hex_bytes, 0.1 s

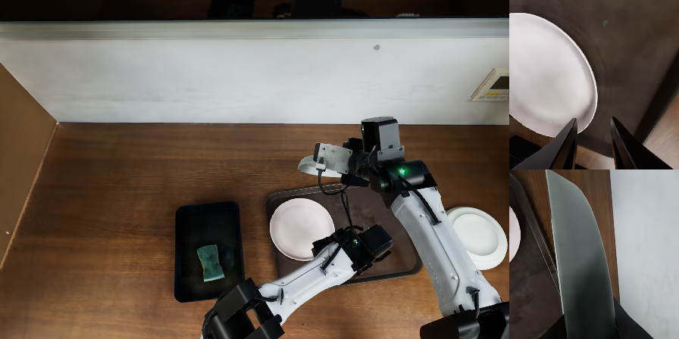R 198 688 406, -17 75 64, 15 -62 77, 16. L 155 850 204, -11 95 28, 32 30 -90, 29. Camera 933, -2 88 48, 100 2 0

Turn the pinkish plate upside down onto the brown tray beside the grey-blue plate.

7F87FE7F580280D7FDFFF7FE802812800800800B38
